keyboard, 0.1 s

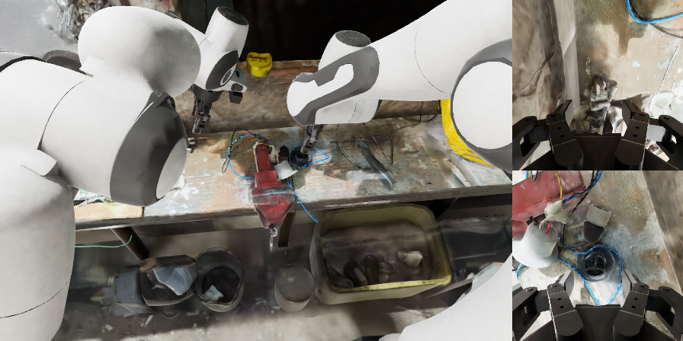R 143 715 566, -13 99 2, 25 1 97, 58. L -167 698 624, -37 93 -5, 14 0 -99, 57. Camera 799, 0 84 55, 100 0 0

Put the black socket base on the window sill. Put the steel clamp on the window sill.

L> r1
